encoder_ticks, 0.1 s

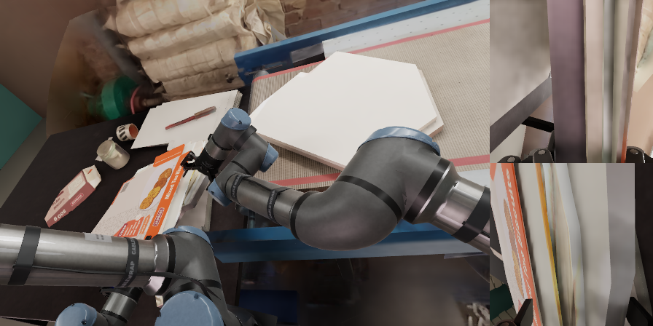R joints -27 -169 -31 -31 126 75, 429 596 192, -30 71 -64, -12 -69 -71, 88. L joints 35 -122 -139 -82 33 62, 198 650 199, 99 4 -16, 14 24 96, 50. Camera -7 5 899, 53 44 -73, 26 -90 -35
1743,121,1692,1692,3481,2899,88,2441,665,462,1111,2425,2759,50

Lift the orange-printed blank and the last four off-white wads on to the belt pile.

1746,111,1705,1688,3480,2901,88,2441,665,462,1111,2425,2759,14
